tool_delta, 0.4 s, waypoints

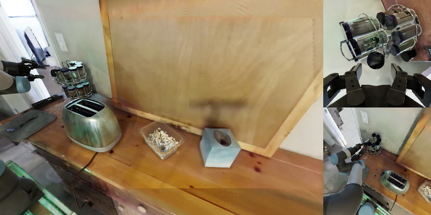R -690 309 749, 48 39 79, -51 85 -11, 54. Camera 533, 3 57 82, 100 -5 0

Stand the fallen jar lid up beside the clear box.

R497498548502499499500
